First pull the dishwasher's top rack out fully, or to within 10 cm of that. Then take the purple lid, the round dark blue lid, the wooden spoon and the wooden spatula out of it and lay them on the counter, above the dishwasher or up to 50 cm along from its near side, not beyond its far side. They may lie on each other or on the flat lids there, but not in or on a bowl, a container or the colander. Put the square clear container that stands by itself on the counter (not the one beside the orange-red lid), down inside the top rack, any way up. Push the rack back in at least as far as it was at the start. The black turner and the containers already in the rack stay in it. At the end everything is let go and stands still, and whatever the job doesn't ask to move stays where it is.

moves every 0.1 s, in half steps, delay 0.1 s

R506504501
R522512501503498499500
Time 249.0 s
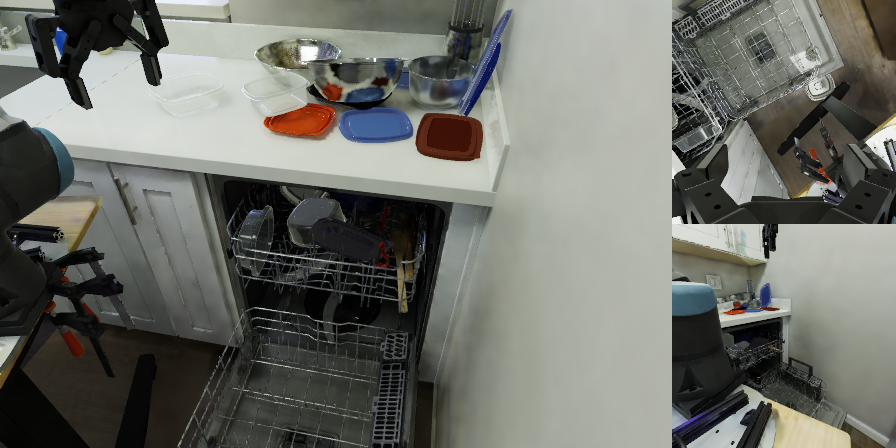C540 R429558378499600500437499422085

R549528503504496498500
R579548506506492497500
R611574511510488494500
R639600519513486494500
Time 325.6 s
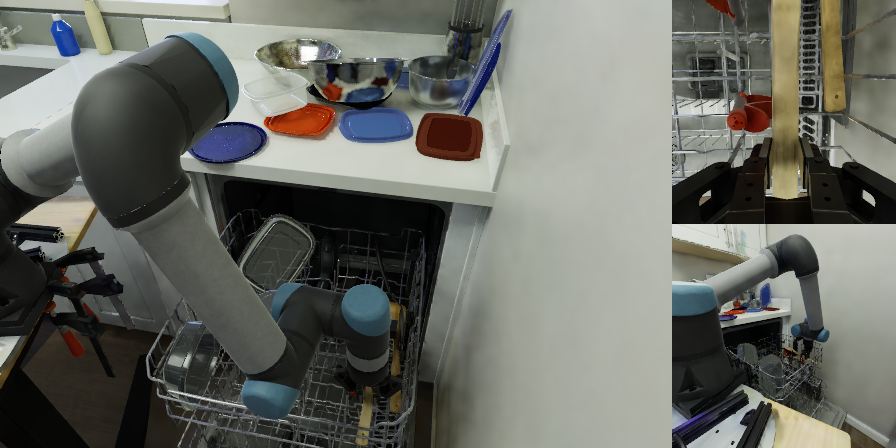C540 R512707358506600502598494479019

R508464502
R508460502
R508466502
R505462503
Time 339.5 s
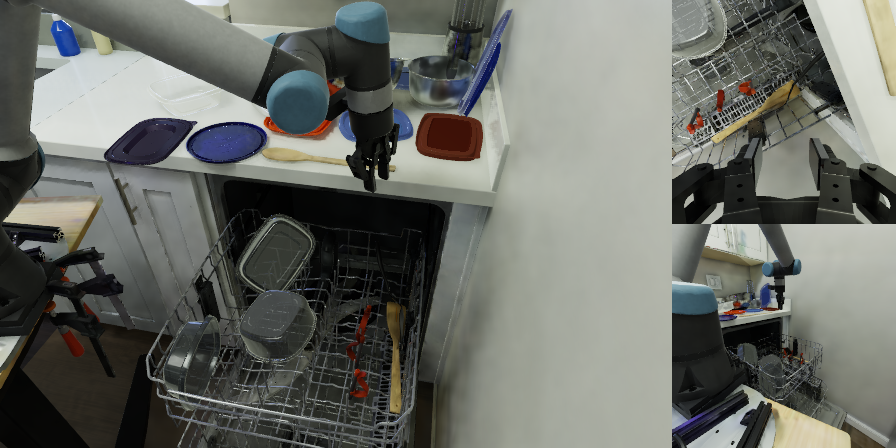C540 R517620412513599503570489571036

R504528401494538506500
R499520446498520503500
R497514473498510503500
R495512488
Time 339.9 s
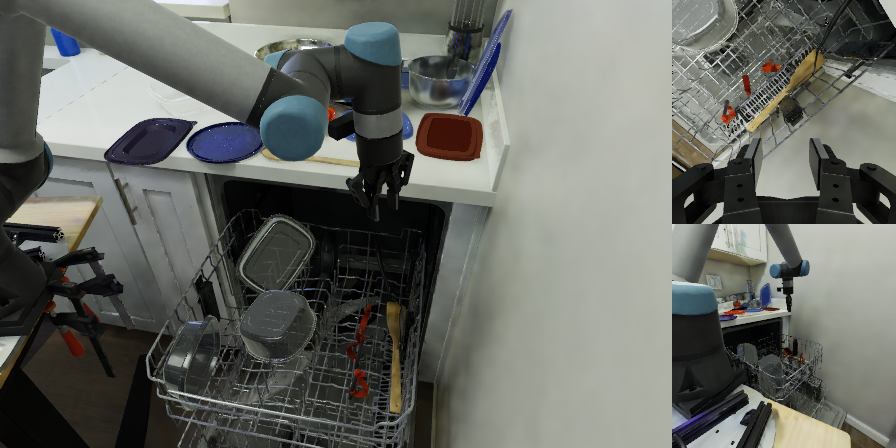C540 R518622401511599499580491559036

R497510494
R497510498
R498506499
R499504502
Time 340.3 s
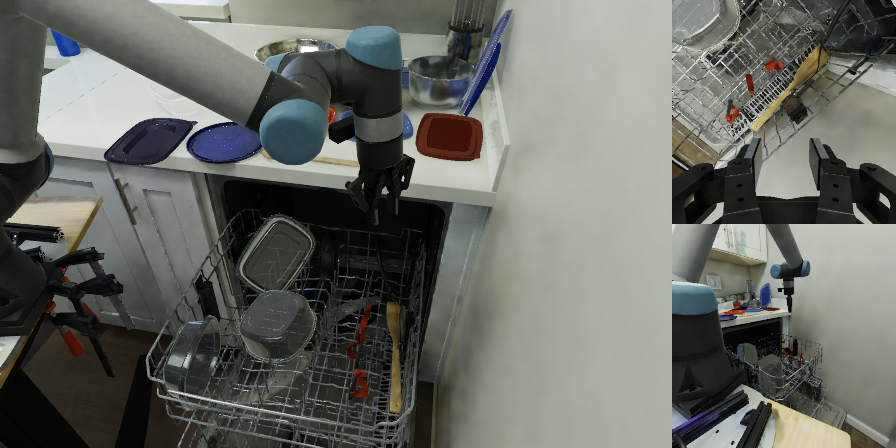C540 R517623400511599498581492558036

hold
hold
hold
hold
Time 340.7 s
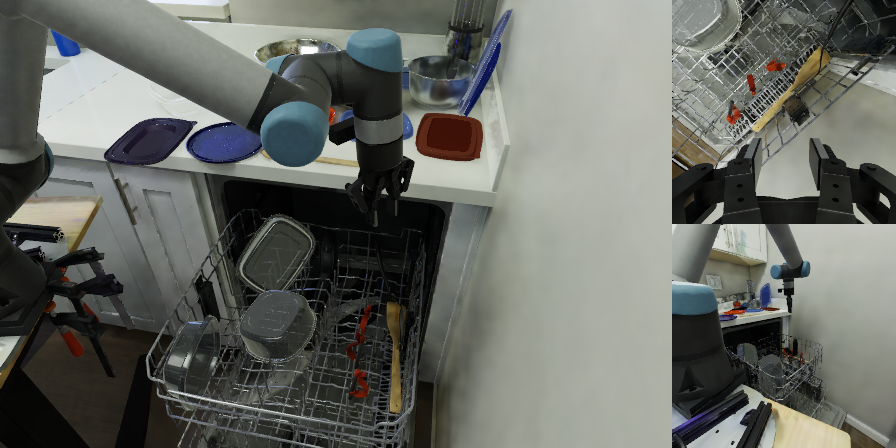C540 R517624400510599498581493558036

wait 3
R505512496501504498500
R512552479503518499500
R521612459504540500500
R524682433505564503500
R520742412507586504500
R513704425504572505500
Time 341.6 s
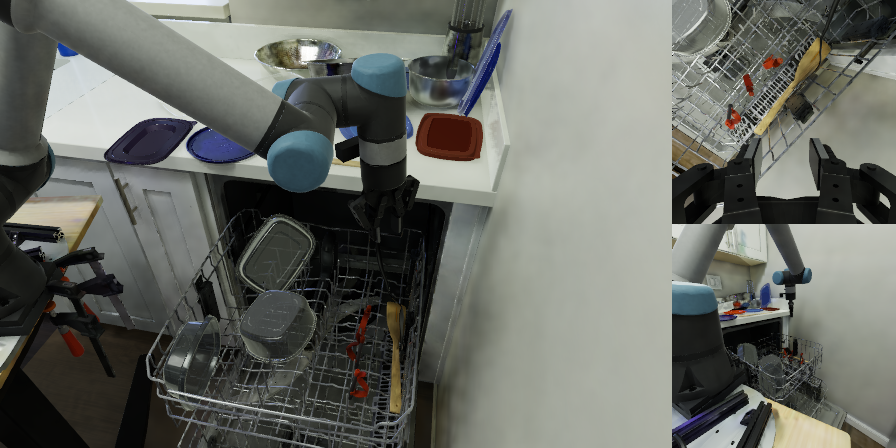C540 R520638395510600498590492542036

R499730417504580505500
R485740413504584505500
R482692430504568505500
R472698429504570505500
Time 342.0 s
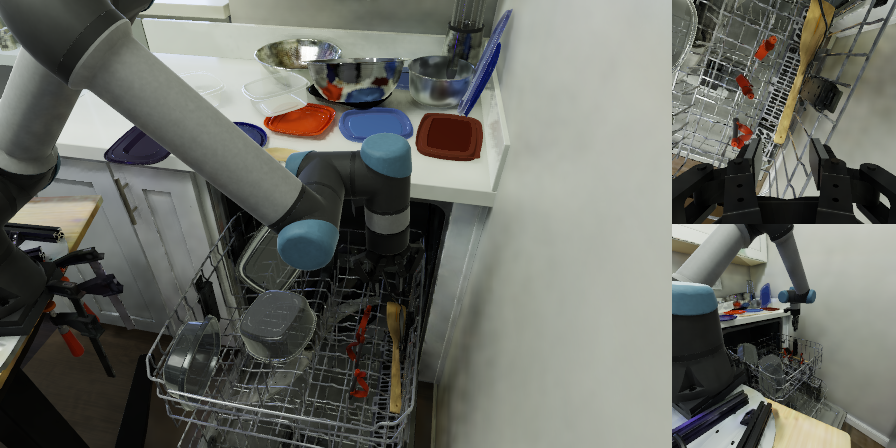C540 R520668384507600497600493507036

R465680436502566504500
R465652448502556504500
R473608462502540501500
R480568475502524501500
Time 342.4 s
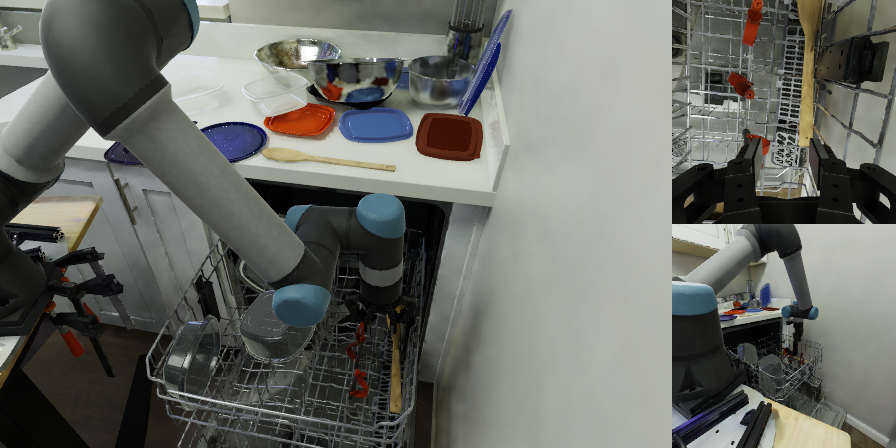C540 R517687378505600497599495484036

R487538486500514500500
R492520491500506500500
R494512494
R495506497
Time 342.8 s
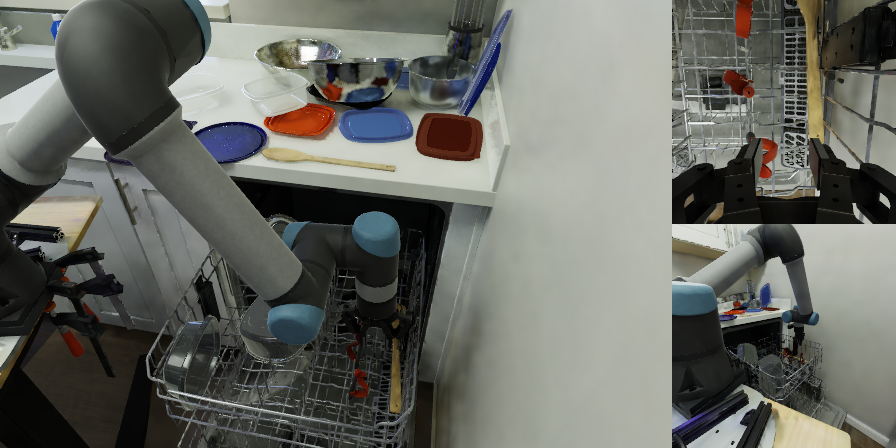C540 R516690377505600497598494480036

R497504498
R497502498
hold
hold
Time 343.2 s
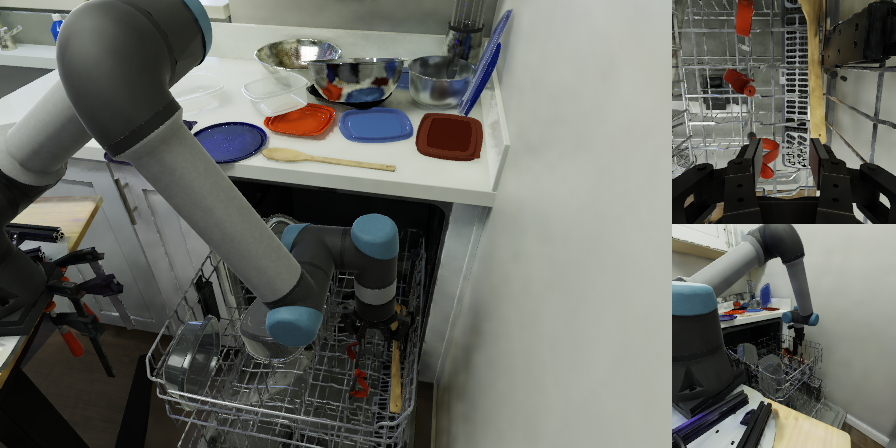C540 R515690377505600497598495480036

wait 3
R502510501500500500464
R500522500499500502464
R500534500499500502464
R501542498
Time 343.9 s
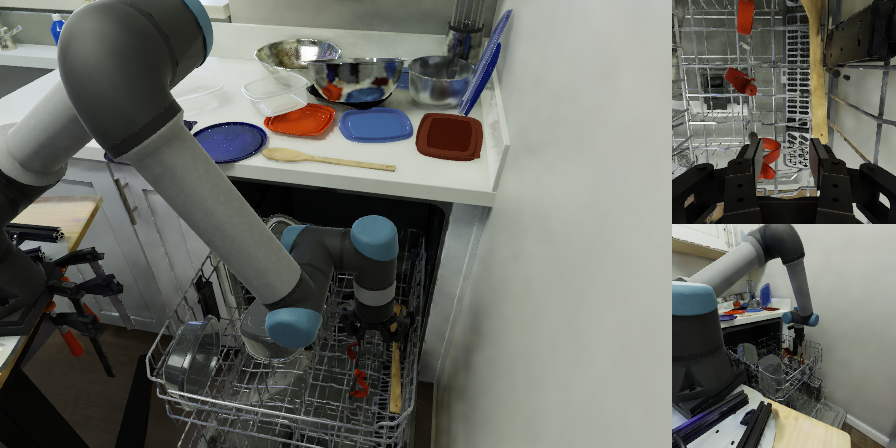C540 R515693376504600497598495480014

R503546499499500502479
R503548499500500500494
R503544499
R502544501
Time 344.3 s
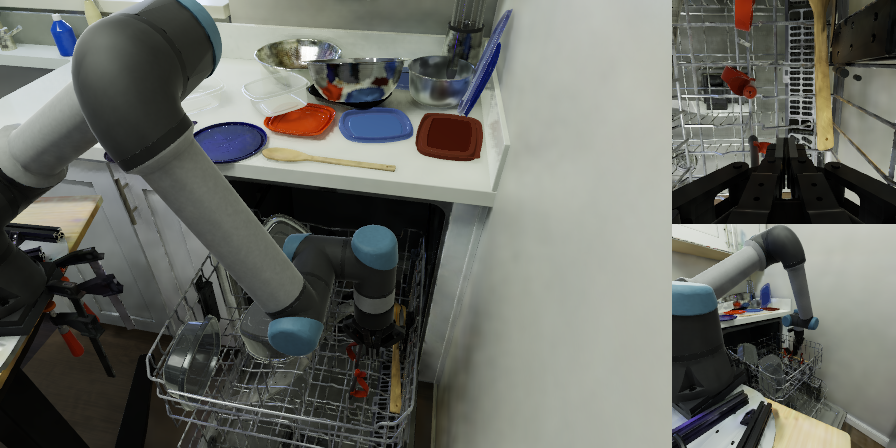C540 R515698376504600497598496480001

R503544499500500500500
R503546499
R503548499
R503548499499500502499
